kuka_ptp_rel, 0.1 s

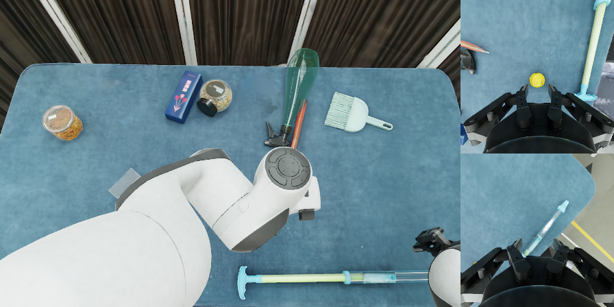R joints -14 -21 -18 -162 -9 141 -21, 308 -426 154, 0 2 -100, -73 -68 -1, 70. L joints -25 14 -14 -135 6 148 -6, 396 -77 85, 0 0 -100, -99 -12 0, 46. Camera 242 -3 844, 36 3 -93, 10 -100 1

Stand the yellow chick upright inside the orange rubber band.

R: PTP_REL {A1 1.30, A2 0.88, A3 -0.53, A4 1.08, A5 0.11, A6 -0.12, A7 -3.44}
R: GRIP(69.8)
L: PTP_REL {A1 -0.03, A2 -0.05, A3 -0.03, A4 -0.03, A5 0.00, A6 -0.03, A7 -0.05}
